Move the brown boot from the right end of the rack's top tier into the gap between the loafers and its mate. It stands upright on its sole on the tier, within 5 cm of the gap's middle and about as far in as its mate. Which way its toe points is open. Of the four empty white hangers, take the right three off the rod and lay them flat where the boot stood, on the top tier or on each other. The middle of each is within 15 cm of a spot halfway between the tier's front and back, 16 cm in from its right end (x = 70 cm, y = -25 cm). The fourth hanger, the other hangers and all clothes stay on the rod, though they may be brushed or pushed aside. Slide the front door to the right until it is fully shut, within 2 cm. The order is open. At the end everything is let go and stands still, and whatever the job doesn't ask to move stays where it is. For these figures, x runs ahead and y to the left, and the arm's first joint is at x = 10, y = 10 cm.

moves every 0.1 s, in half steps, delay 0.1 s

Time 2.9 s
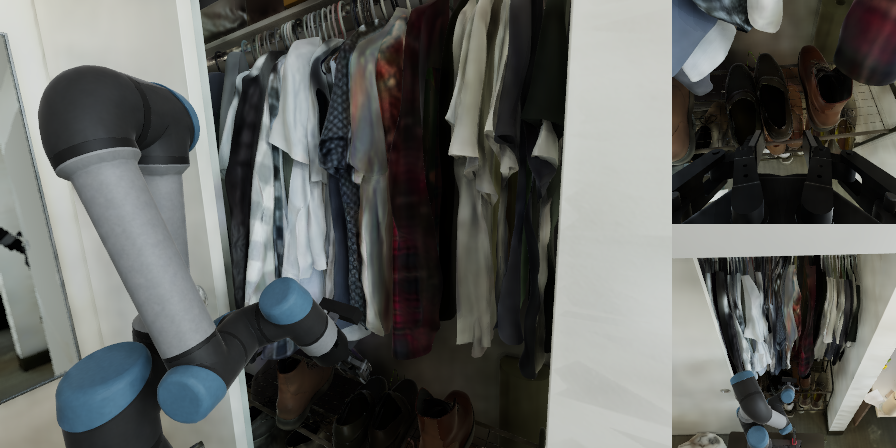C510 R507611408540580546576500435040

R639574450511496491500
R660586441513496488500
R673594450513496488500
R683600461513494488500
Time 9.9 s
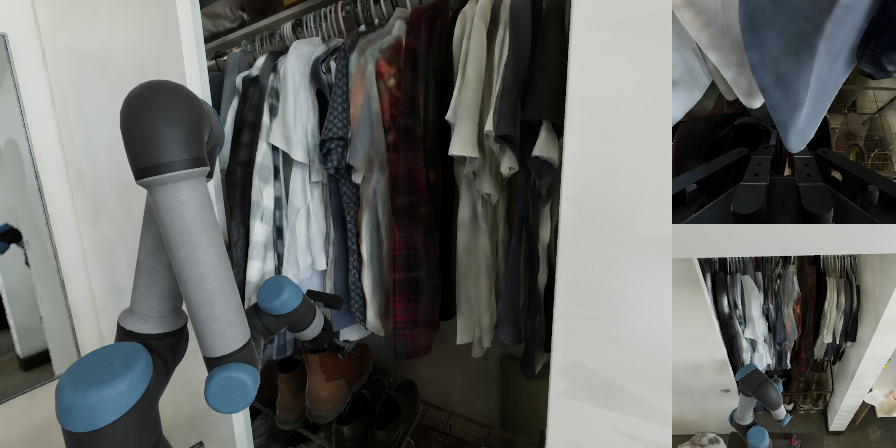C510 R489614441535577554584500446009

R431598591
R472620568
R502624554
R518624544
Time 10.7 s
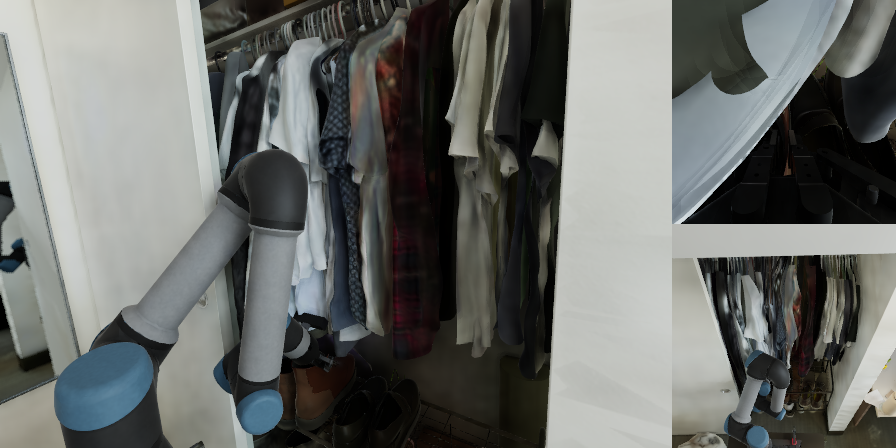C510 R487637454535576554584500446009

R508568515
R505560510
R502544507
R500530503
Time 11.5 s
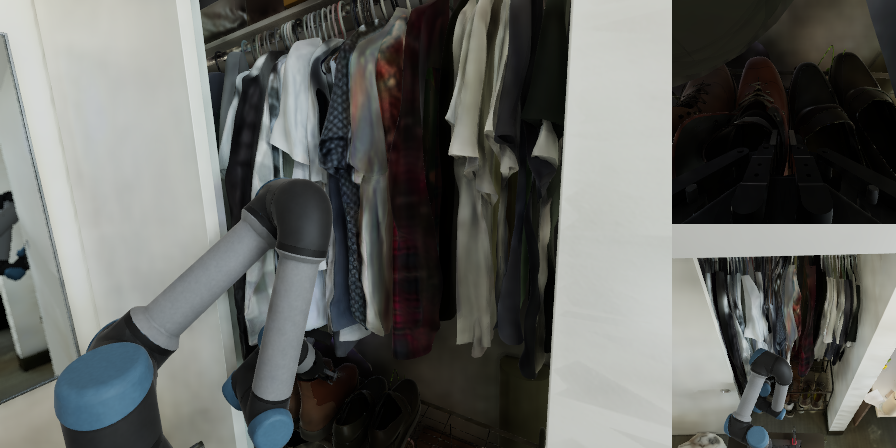C510 R488646456535576554584500446009

R498506499
hold
hold
hold
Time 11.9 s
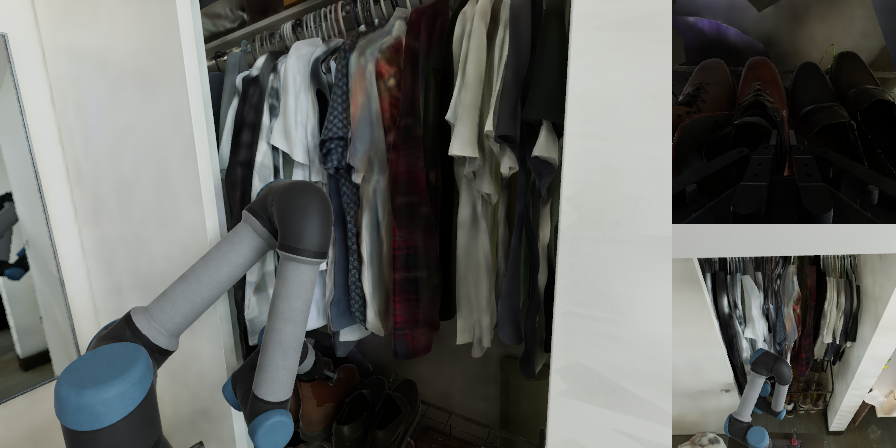C510 R488647456535576554584500446009

hold
hold
R500500500500500500522
R500500500500500500522
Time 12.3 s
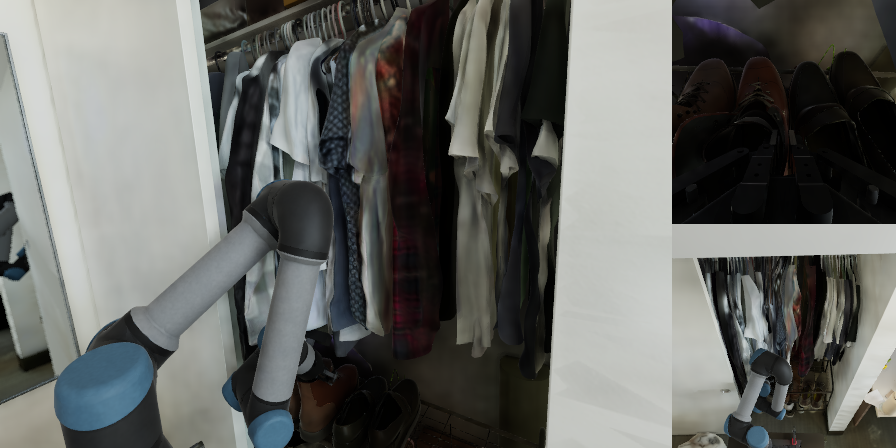C510 R488647456535576554584500446009

R500500500500500500522
R500500500500500500522
R490482487500500500512
R484464473
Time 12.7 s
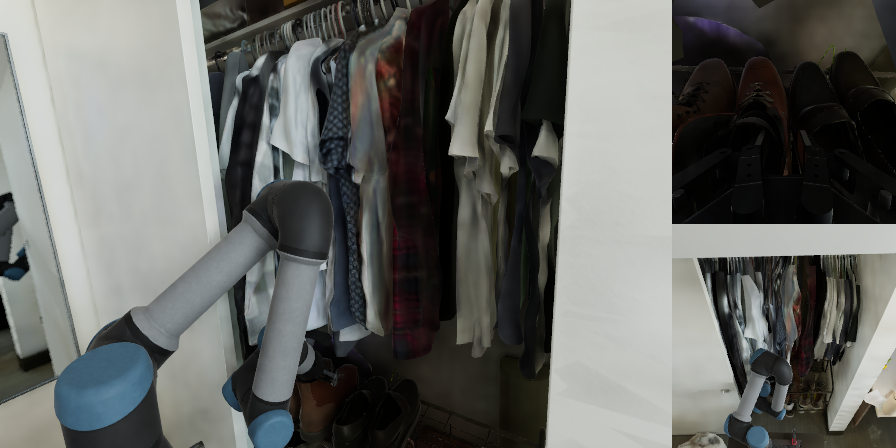C510 R488647456535576554584500446031

R470428449499500502500
R461398428497500503500
R464364404487504510500
R468342384476506516500
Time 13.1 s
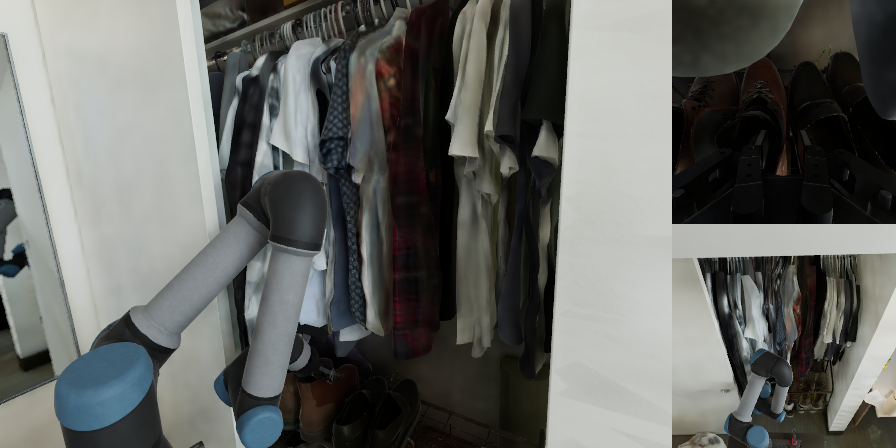C510 R485638450534577553584500446031

R477334378469508521500
R481360395470508520500
R484360395469508521500
R486388417475506518500
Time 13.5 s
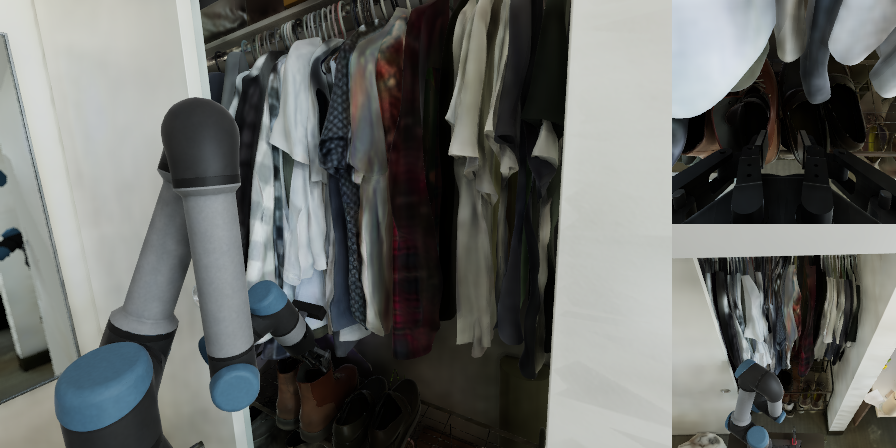C510 R483620437529586543583500444031

R486362420477506515500
R489334423480506514500
R491302433485504511500
R492276441489502507500
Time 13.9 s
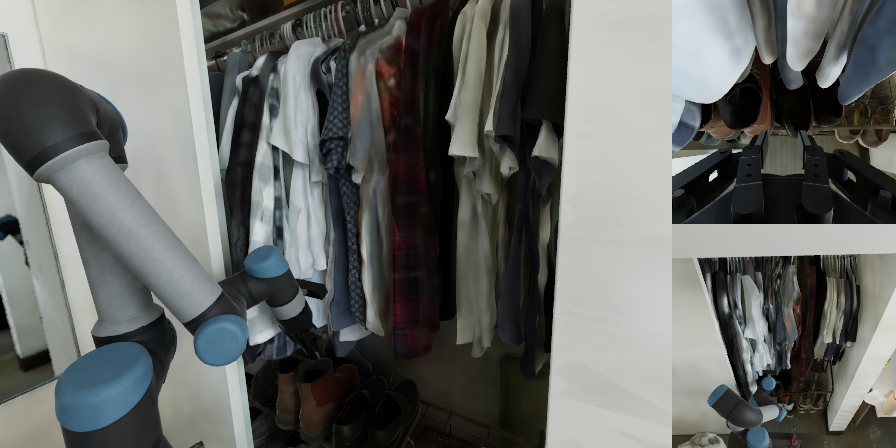C510 R482604428524591534581500442031

R492260451496502502500
R491252458
R490248465503500497500
R490248471504500495500
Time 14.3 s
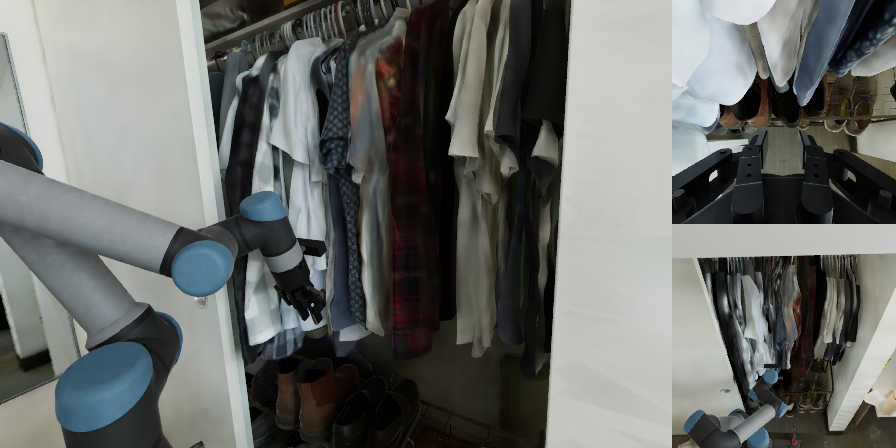C510 R482576422523592532581500441031

R491246477507500495500
R493246481508500494500
R495246488511500491500
R496246492511498491500
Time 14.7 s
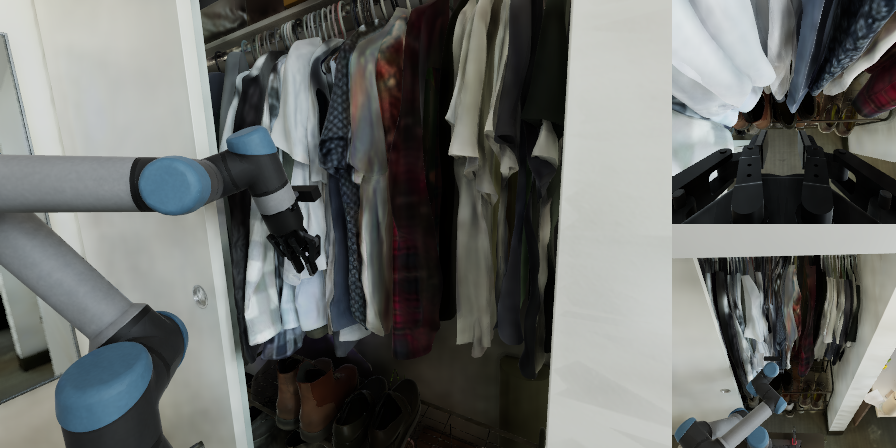C510 R482546419524591534581500441031

R497246497515498489500
R499246502515498489500
R500246506516498487500
R502248507516498487500
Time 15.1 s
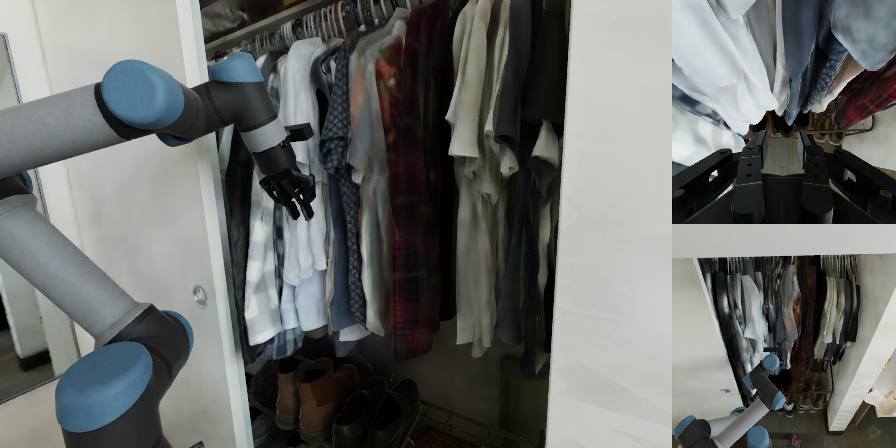C510 R482516419528588539581500442031

R502248510516498487500
R502248510517498489500
R502250510517498489500
R504250511519498487500
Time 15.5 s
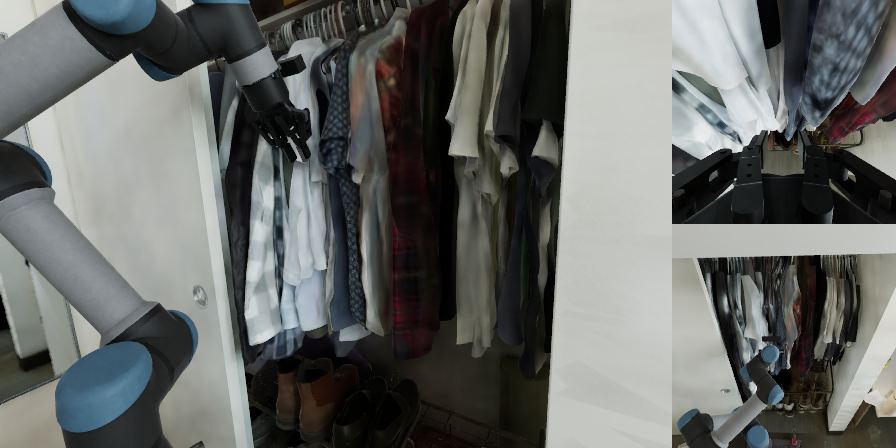C510 R483486420532583545582500442031

R515258526516498487500
R525268542515498489500
R546292570511500491500
R561314596508500494500
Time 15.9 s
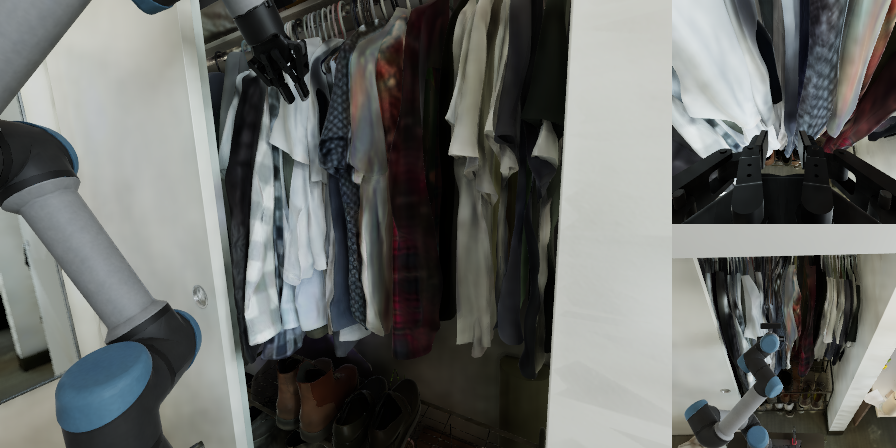C510 R485457423535579551582500443031

R575342616505500497500
R585364632
R579392624
R569414611
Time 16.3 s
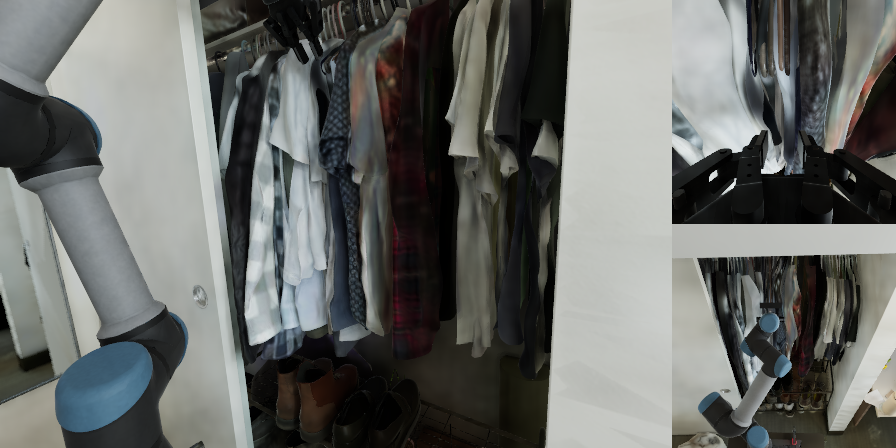C510 R494438437536577552582500443031

R548444580
R528466550
R515482529
R506490515
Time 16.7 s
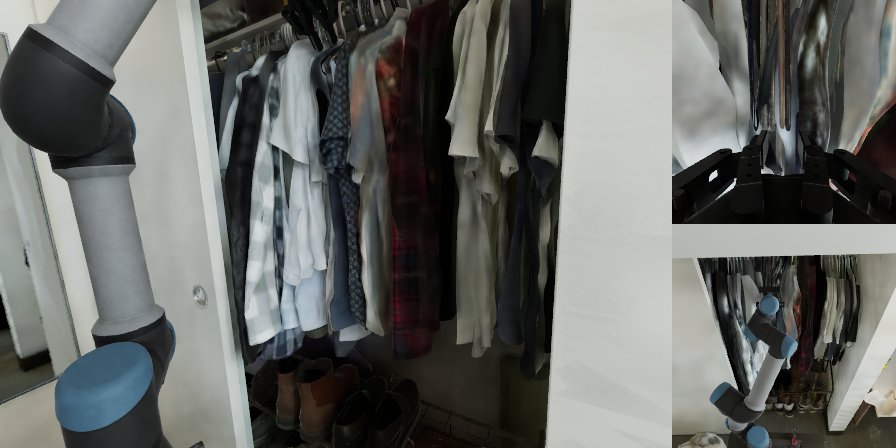C510 R500432446536577553582500443031

R502496507
R499498504
hold
hold
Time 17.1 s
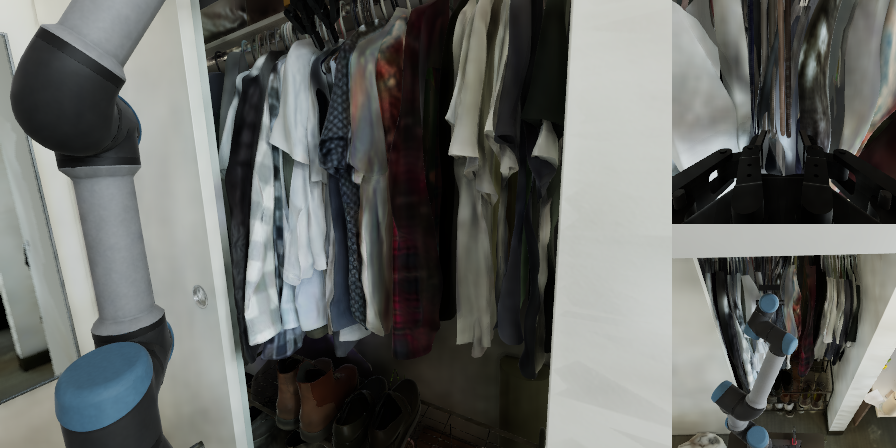C510 R500431447536577553582500443031

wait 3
R503512505
R510524513
R513534522
R516542527
R516540527
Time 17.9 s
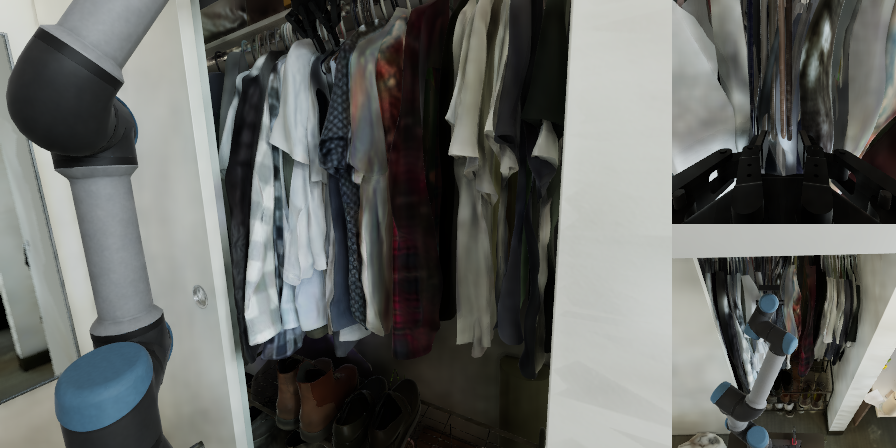C510 R502435449536577553582500443031

R515538526
R513534522
R512530520
R511528517
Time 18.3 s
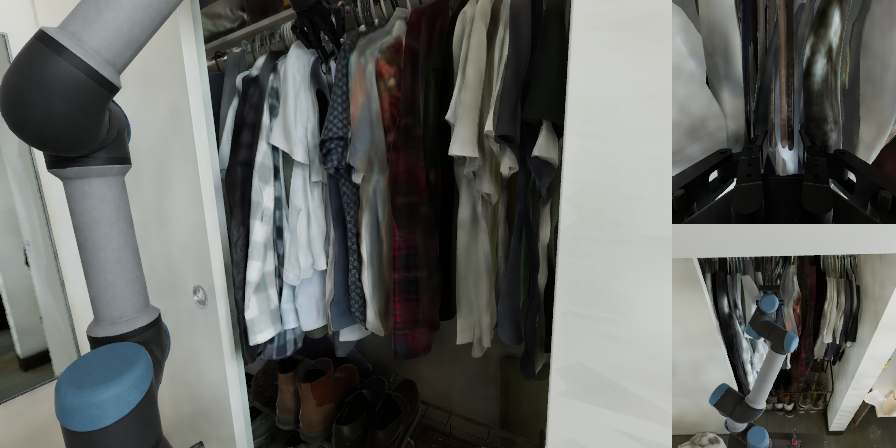C510 R504439452536577553582500443031

R511526517
R508520512500500500470
R504514508500500500470
R502508504500500500470
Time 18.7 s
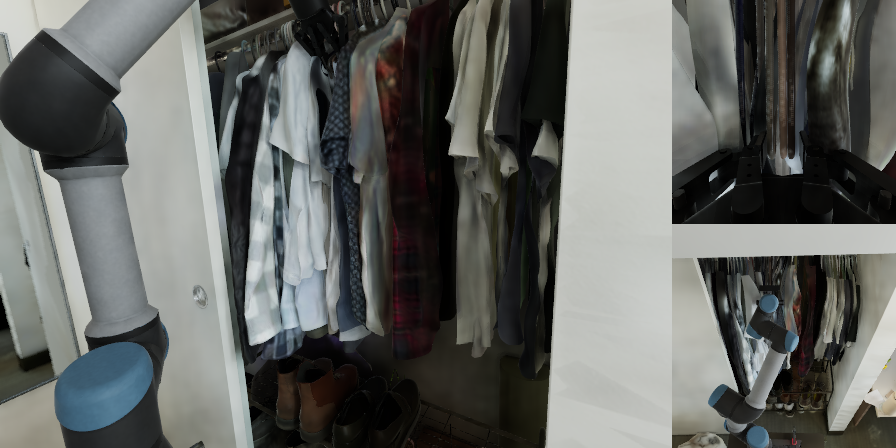C510 R505441454536577553582500443030

R499504502
R500502500500500500484
R500502500500500500485
R500502500500500500485
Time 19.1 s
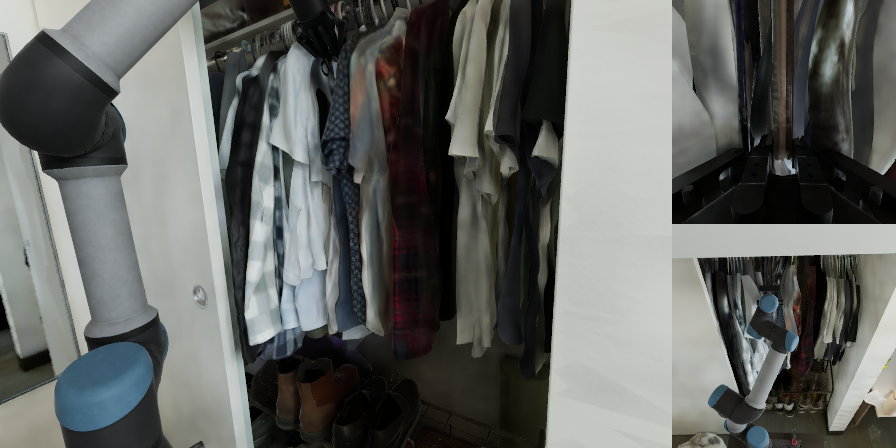C510 R505442454537577553582500443015

R498502499500500500485
hold
hold
hold
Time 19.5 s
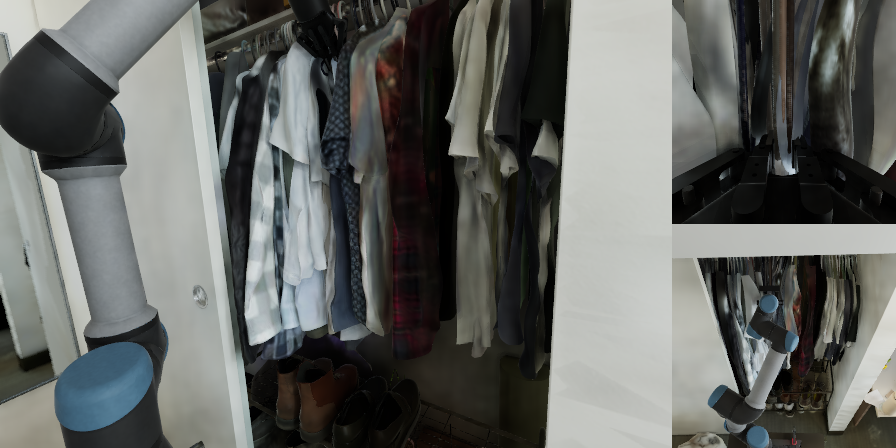C510 R505442454537576553582500443015

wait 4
R502494501501500498490
R502488501504500498490
R503484503507500495490
R503482503511500493490
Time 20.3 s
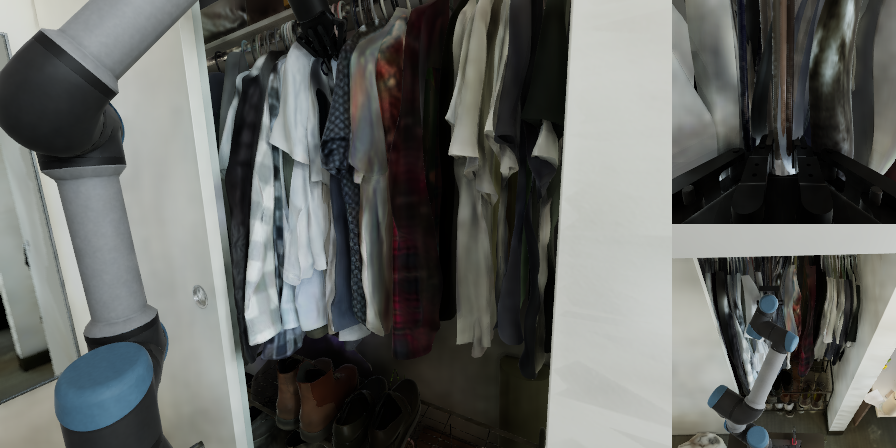C510 R505441454537576554582500443015

R503484503512500492490
R502488501513500490490
R498492496512500492490
R496494492509500492490
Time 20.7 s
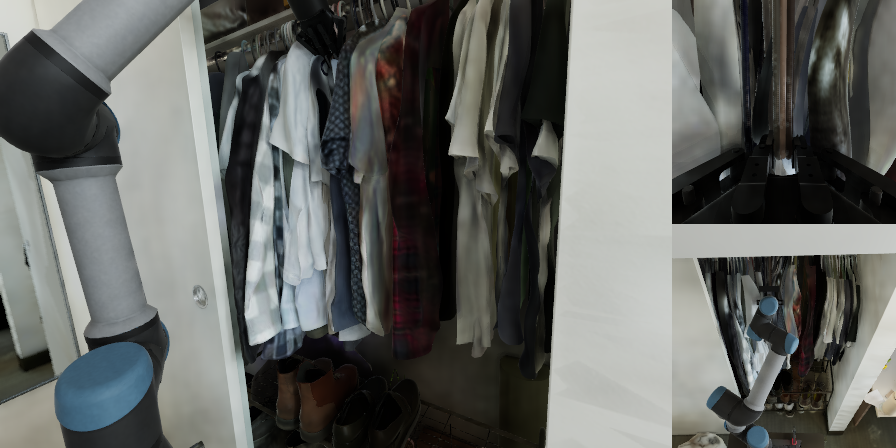C510 R505440454539572557582500443015

R492494488508500494490
R490494484507500495490
R485492477505500497490
R482490472
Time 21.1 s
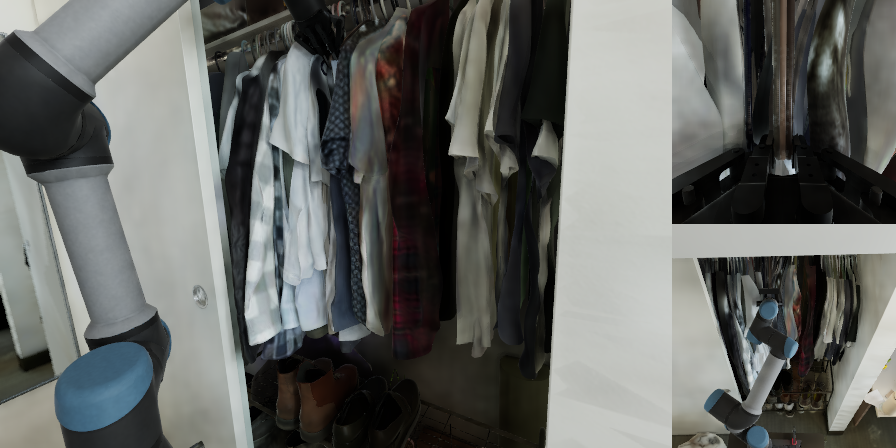C510 R504440453541569559582500443015

R472488458
R464488446
R451486427500500500490
R443482413496500502490
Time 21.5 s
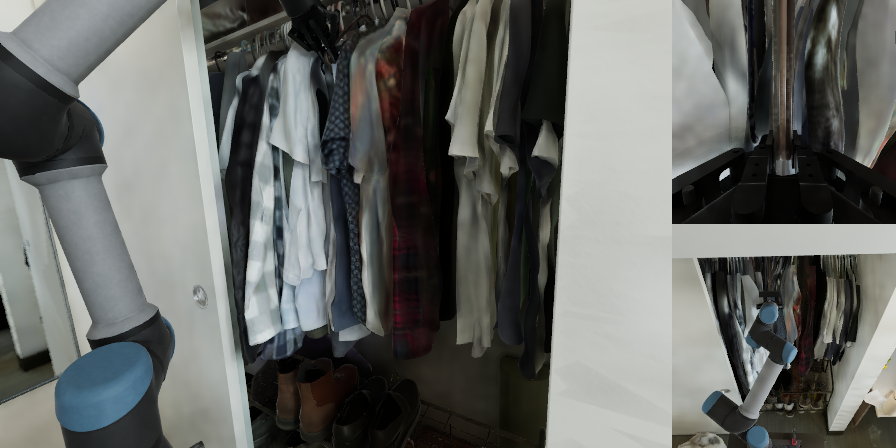C510 R501438448541569560582500443015

R438482406
R435482406495500503490
R445482419
R455484436496500502490
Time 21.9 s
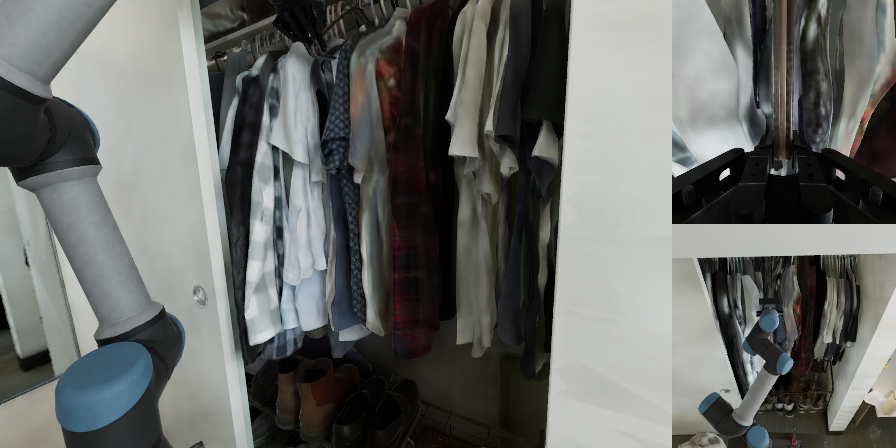C510 R493437437540571558582500443015

R468488457
R479490475
R489492485
R495494493
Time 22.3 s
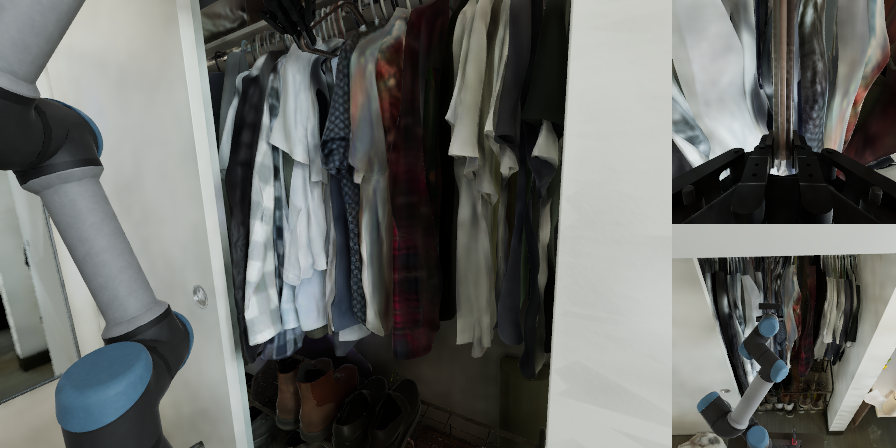C510 R490436432540572557582500443015

R497494497
R498494499
R498494499
R500496500
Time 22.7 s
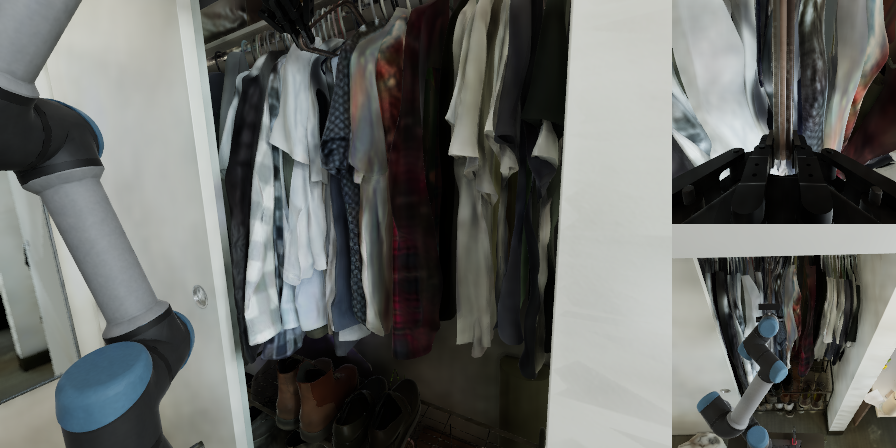C510 R489435431540571557582500443015

hold
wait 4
R487500481499500502490
R475498461497500503490
R445496419492500506490
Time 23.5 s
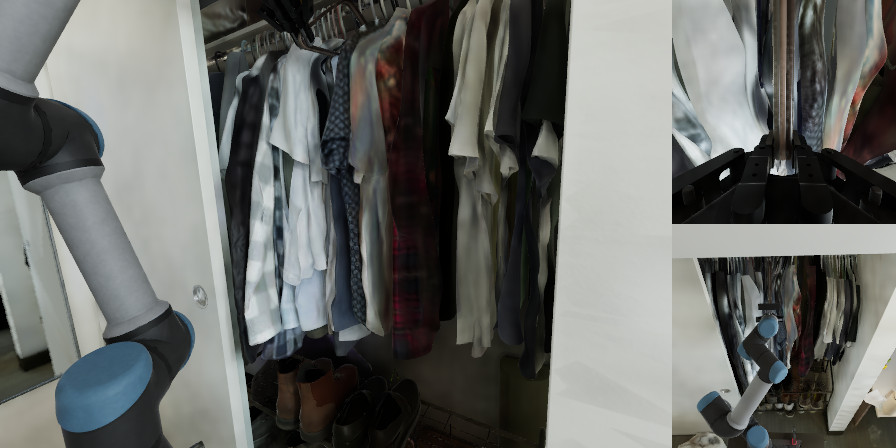C510 R489435430540572557582500443014

R419494385488500508490
R397500355476500516490
R383508338464500524490
R374530333449500536490
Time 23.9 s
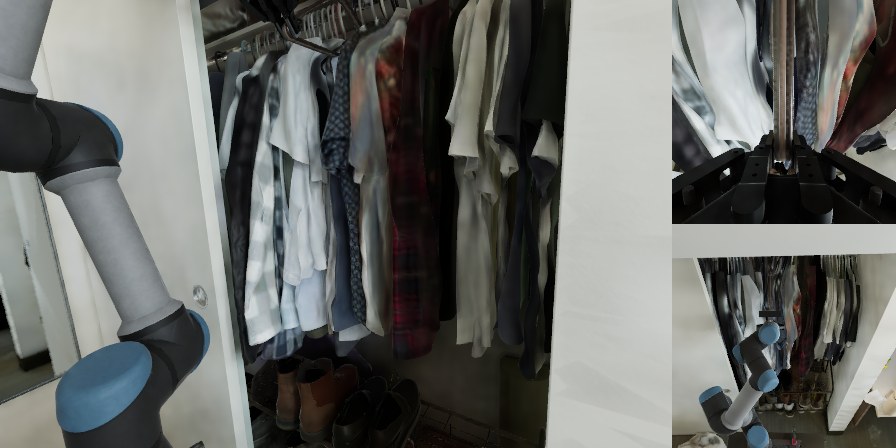C510 R480435415537577552582499443014

R371550333438500545490
R381576347429498553490
R392592359423498558490
R413610374417496558490
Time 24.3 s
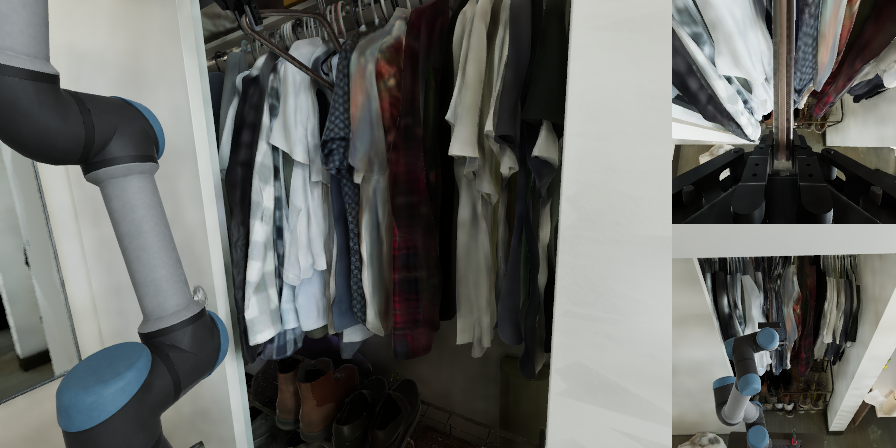C510 R466441396521593529582499443014

R429624385414496555490
R483642396415480536490
R530656402418464517490
R576664410423446501490
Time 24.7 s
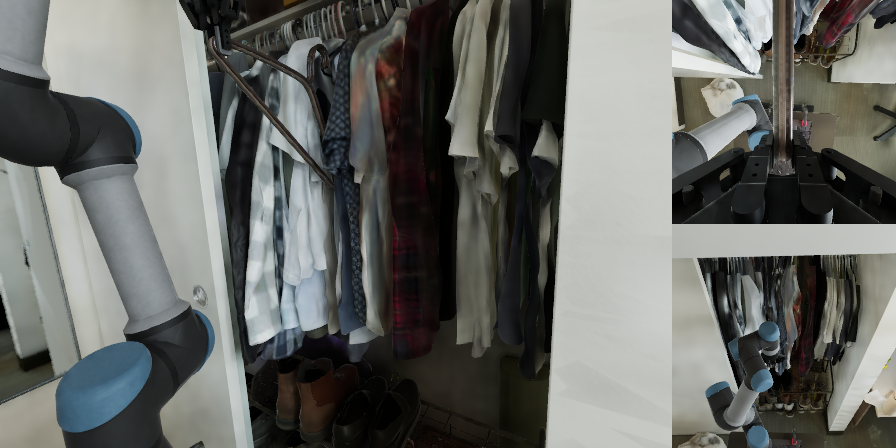C510 R459457382500600495585498447014

R605670416430432490490
R622674420435424484490
R631674422437420481490
R637678425440420481490
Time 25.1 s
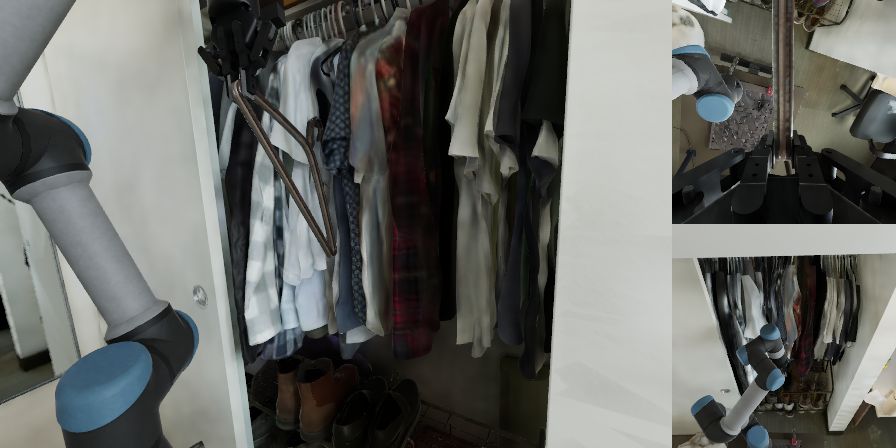C510 R472476372510594468595482476014

R639680426441420479490
R640684430447424479490
R642686434451428480490
R644688441461434481490
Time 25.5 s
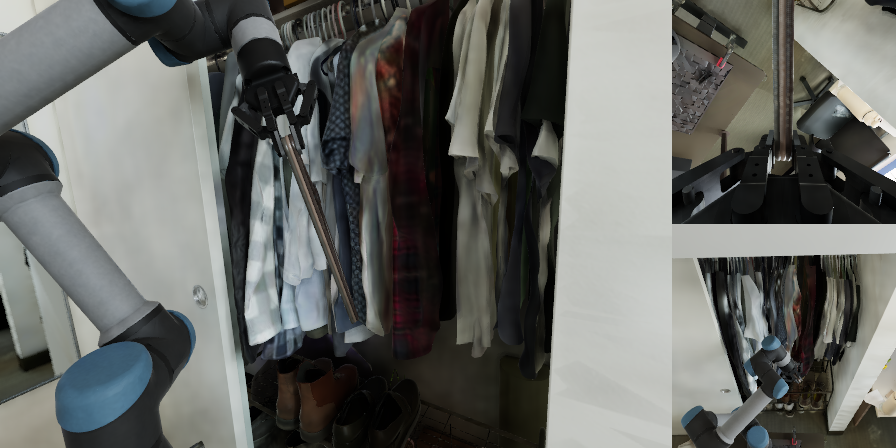C510 R490498363531583455595472514014

R645690447467440483490
R645692452476446482490
R647694456480450483490
R647694459484454484490
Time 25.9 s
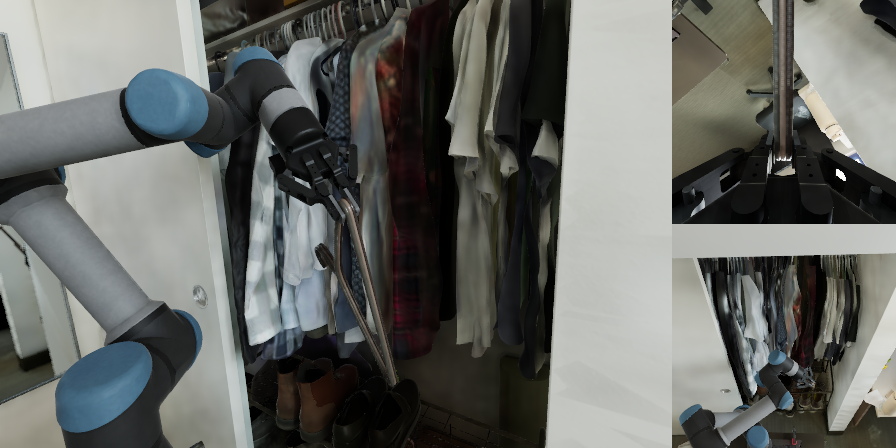C510 R509520358549574455586468540014

R647696462487456484490
R646696466489456483490
R646696469490458484490
R643696482494460482490
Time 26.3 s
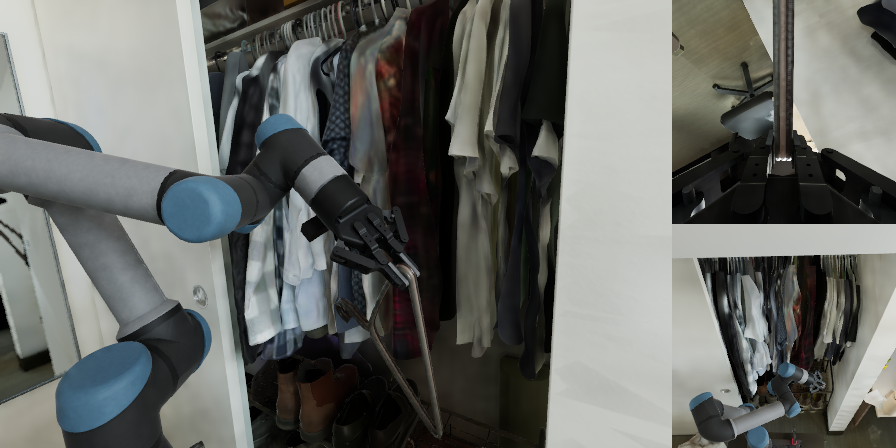C510 R530546353564567463573464558014

R640696495498464480490
R634696519507468477490
R627696539513474475490
R619692564522480471490
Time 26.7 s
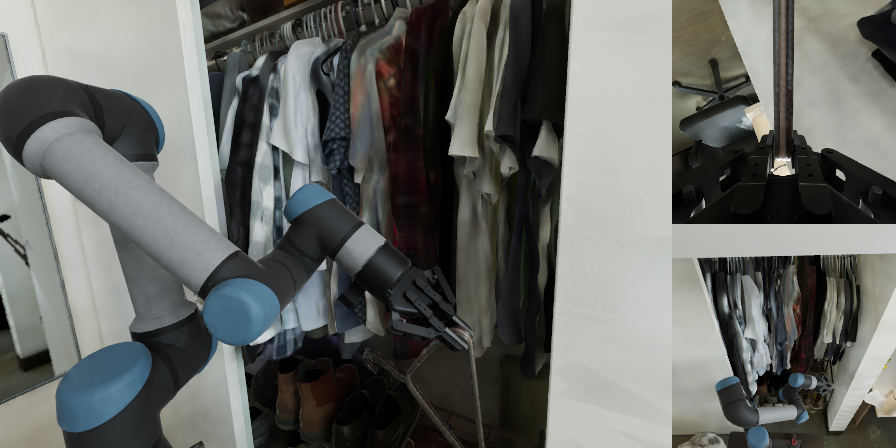C510 R545566353573562472562458567014

R612688584527484471490
R604682603534490469490
R599678615537492468490
R597676621541494467490
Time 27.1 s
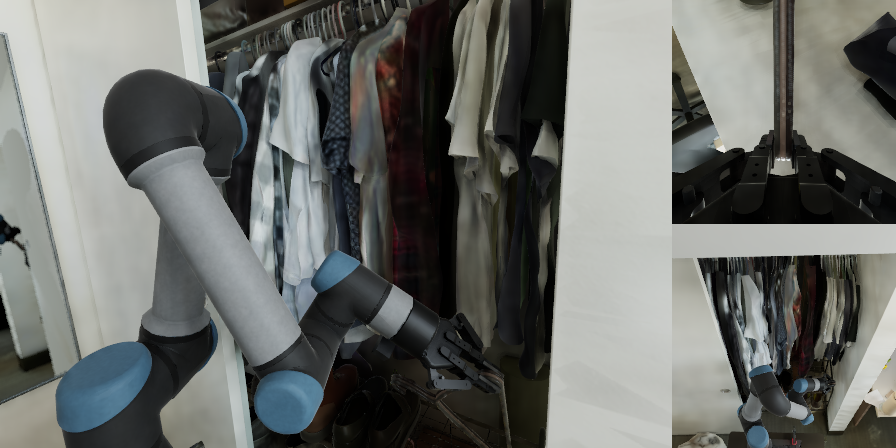C510 R559587363582555483551443564014

R596674625543496468490
R590678623544496466490
R585682619545498465490
R561696598552500460490
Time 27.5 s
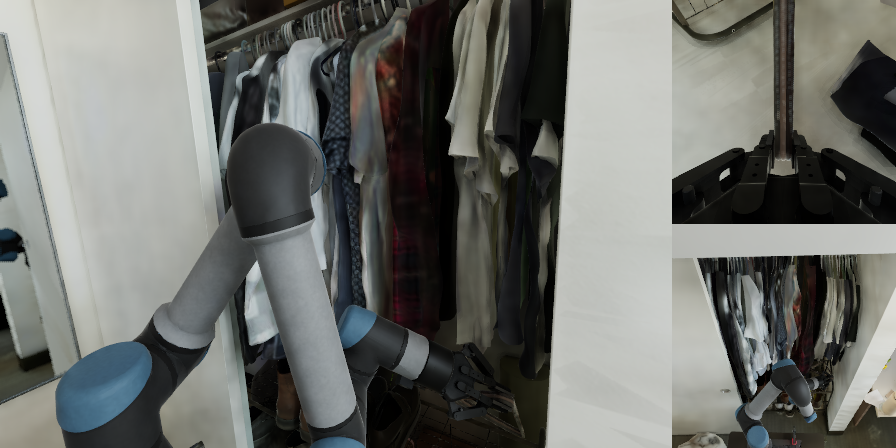C510 R571608377589545493541426553014

R538708576556502456490
R505714544558504453490
R477716518558506453490
R458708494556506456490
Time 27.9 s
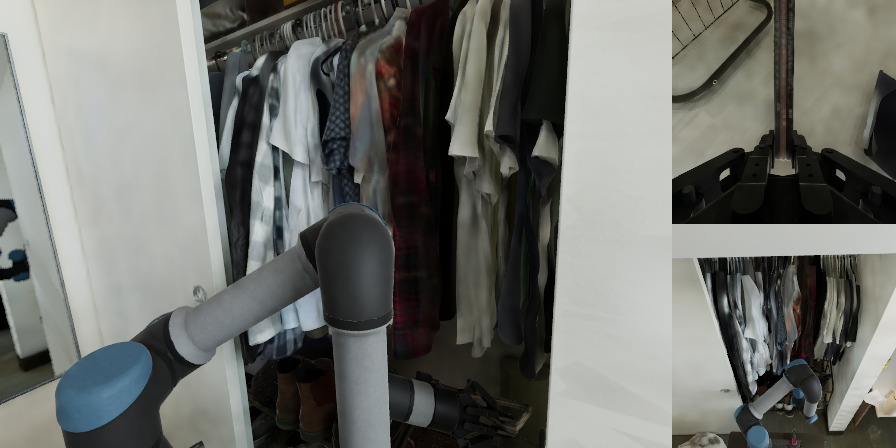C510 R576632386596528500526410534014

R448702477552506460490
R444690464545506465490
R444682455540506468490
R448668453533506473490
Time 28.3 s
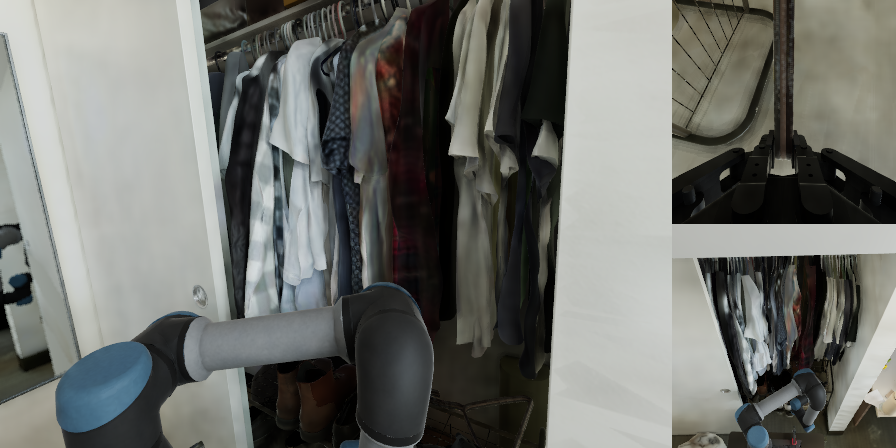C510 R571655383599511502511401513014

R452656454528506476490
R463632463520504483490
R472610474515504489490
R481590482508502494490
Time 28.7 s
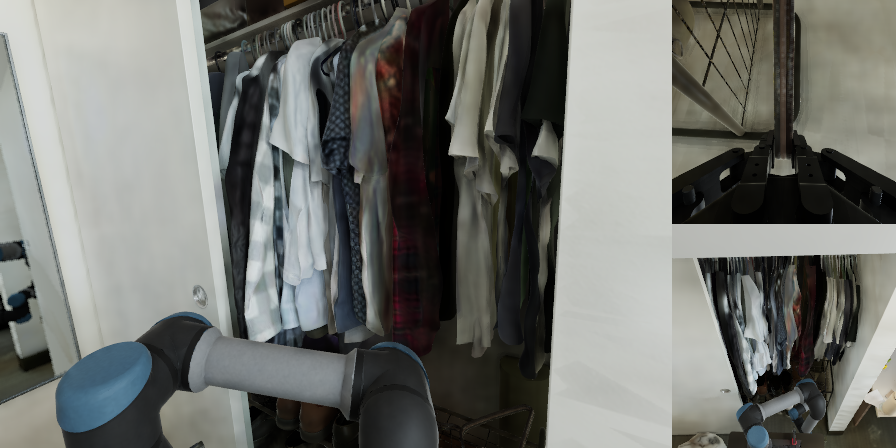C510 R566673378600501501501400502014

R489574488505502497490
R492552494
R495534496
R497522497
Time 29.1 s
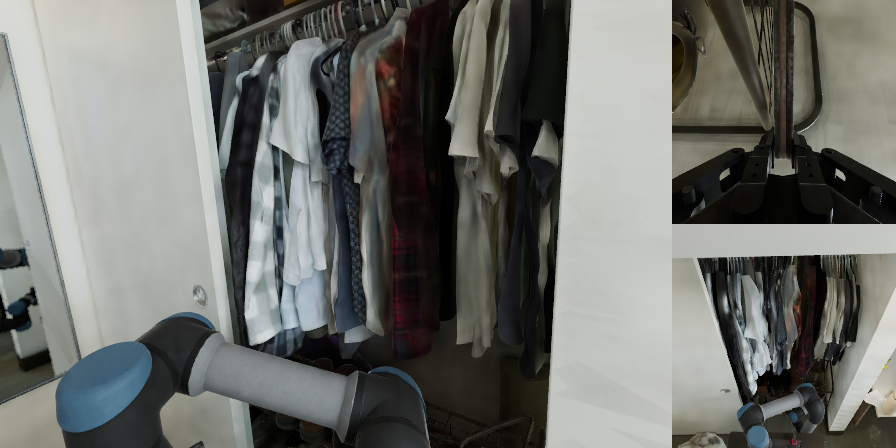C510 R565681377600500500500400500014

R497512497
R497508497
R498506499
hold
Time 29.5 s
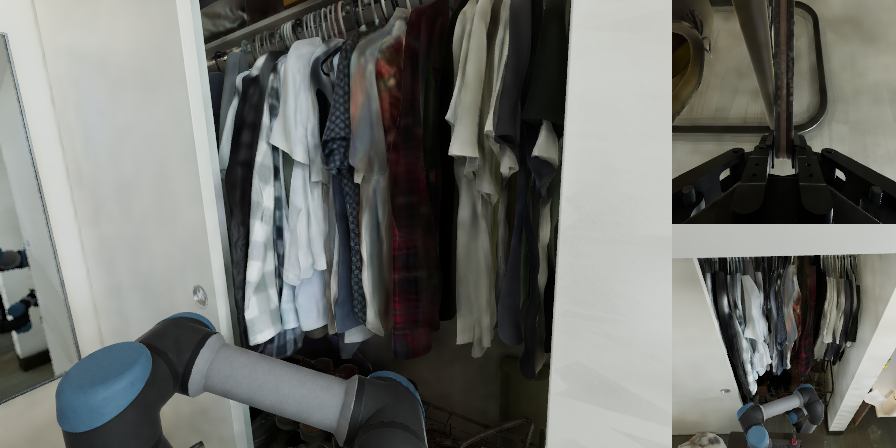C510 R565682377600500500500400500014

hold
hold
hold
hold
R500498500500500500540
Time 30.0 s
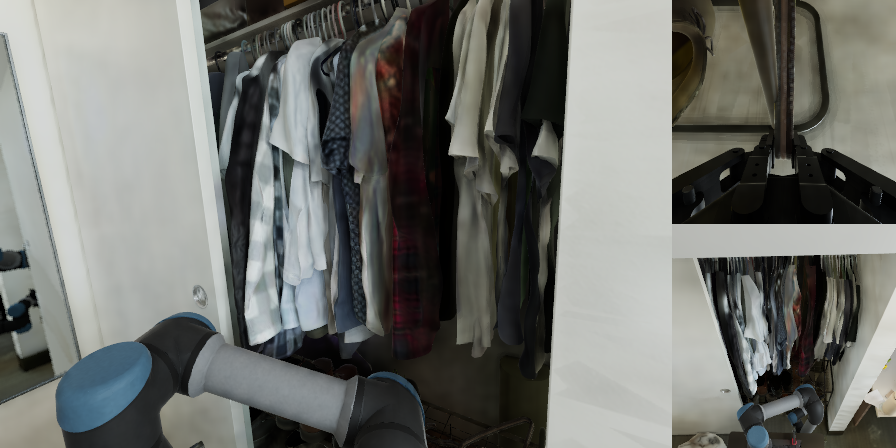C510 R565682376600500500500400500014

R500498500500500500540
R500498500500500500540
R500498500500498500540
R479498509500498500531
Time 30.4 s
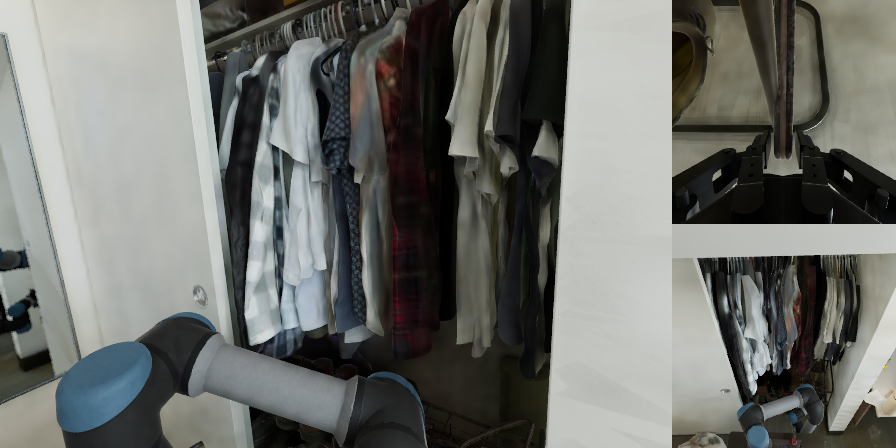C510 R565682376600500500500400500039

R460498519500500500517
R428498533
R400500547498500499500
R423452563485488493487
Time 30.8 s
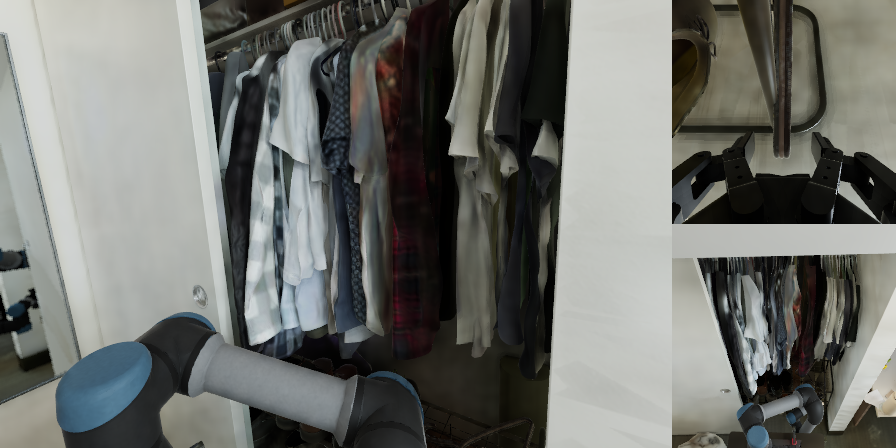C510 R559682379600500500500400500056

R454406573475476487487
R513368566459472505477
R564342554448472524478
R607336535438478552481
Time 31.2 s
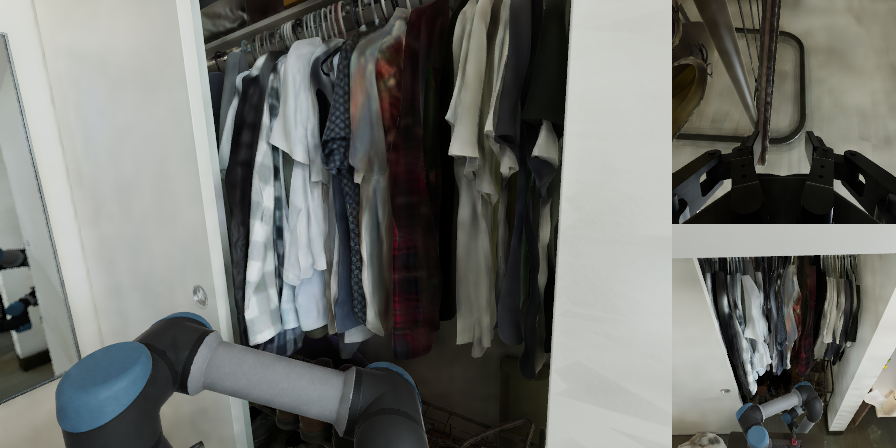C510 R556671387600500509499401511043

R632334520431486573482
R641334509428488586484
R641334501426490594484
R594324482440472596486
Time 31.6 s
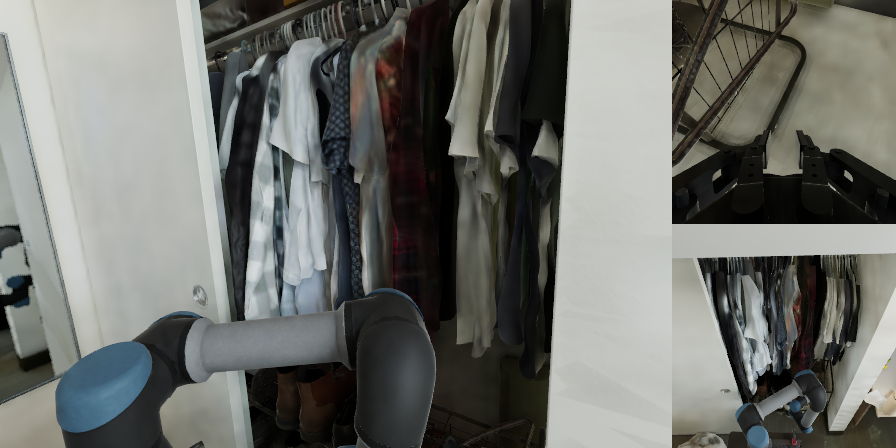C510 R574652389594532509526412539025

R545314465454456598486
R478310452468434591490
R419306444482418584491
R357318458479404566494
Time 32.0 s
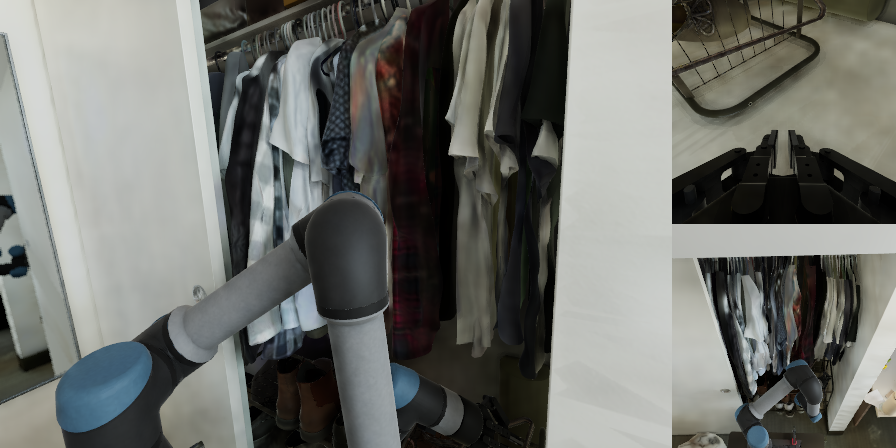C510 R581634385575564513546434559011

R312330475473392548495
R278348496467382527500
R263368514461380509500
R262390527460380495500
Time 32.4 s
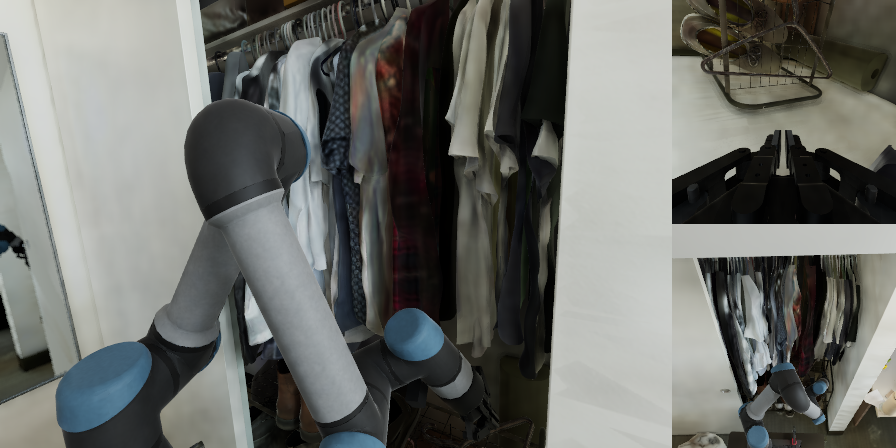C510 R559615382551580531526451583006

R267404534456384487500
R272412535456384484496
R274416535455386483500
R287422532456392484495
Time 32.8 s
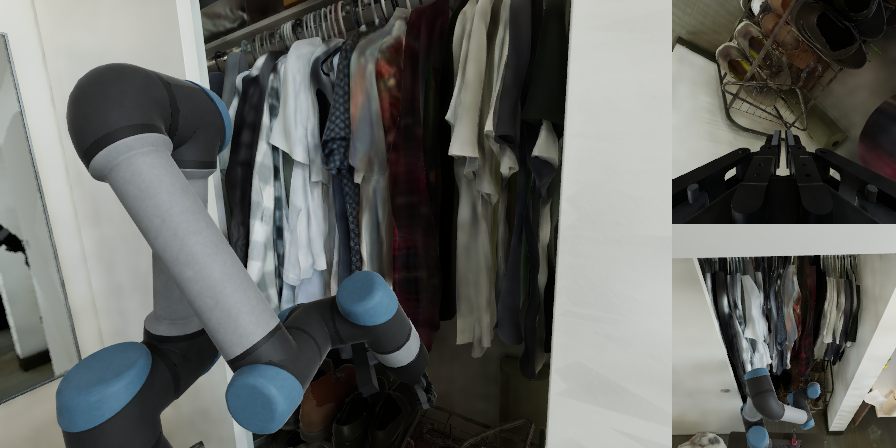C510 R532603386538584538480467592006

R298428531459398484494
R333440524466416487500
R363452520472432490500
R409468512482454493500
